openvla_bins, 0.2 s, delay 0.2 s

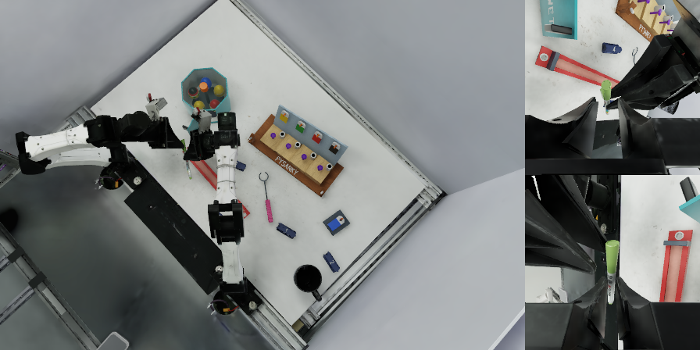R -250 -67 1376, -86 2 51, 48 -29 83, 9. L -281 -103 1356, 73 -5 68, 68 4 -73, 29. Camera 1487, 0 -22 -98

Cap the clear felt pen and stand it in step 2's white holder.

129 128 127 128 128 128 0 125 127 125 128 126 128 85
